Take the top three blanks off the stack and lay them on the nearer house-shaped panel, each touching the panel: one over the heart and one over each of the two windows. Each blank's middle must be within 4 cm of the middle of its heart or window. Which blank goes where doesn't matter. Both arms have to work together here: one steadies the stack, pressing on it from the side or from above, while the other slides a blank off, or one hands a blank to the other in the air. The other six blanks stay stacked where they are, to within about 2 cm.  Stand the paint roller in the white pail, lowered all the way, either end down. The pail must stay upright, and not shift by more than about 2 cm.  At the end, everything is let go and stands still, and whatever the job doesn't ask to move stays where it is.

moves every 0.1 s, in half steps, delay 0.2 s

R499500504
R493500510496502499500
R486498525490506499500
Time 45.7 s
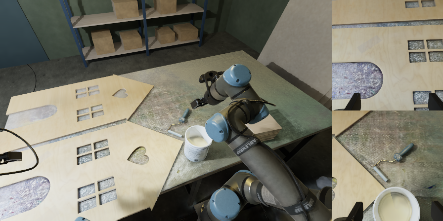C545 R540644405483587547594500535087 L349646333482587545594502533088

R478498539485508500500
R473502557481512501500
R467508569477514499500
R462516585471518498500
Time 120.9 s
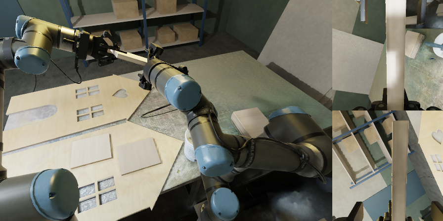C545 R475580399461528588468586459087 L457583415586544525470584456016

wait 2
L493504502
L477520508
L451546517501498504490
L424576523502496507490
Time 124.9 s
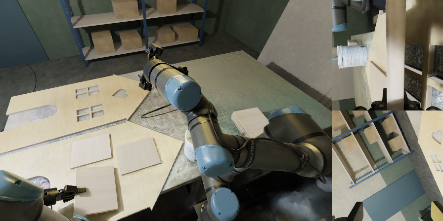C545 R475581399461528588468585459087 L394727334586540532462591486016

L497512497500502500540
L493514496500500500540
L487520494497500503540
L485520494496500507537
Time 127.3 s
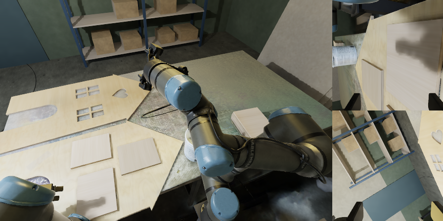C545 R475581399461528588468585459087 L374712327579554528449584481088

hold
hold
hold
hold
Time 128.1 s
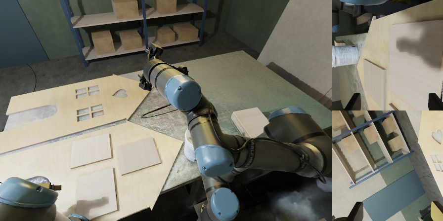C545 R475581399461528588468585459087 L374710327579554528449584481088

hold
hold
hold
hold
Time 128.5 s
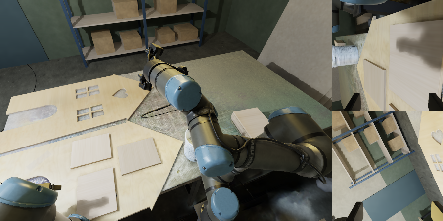C545 R475581399461528588468585459087 L374710327579554528449584481088

done
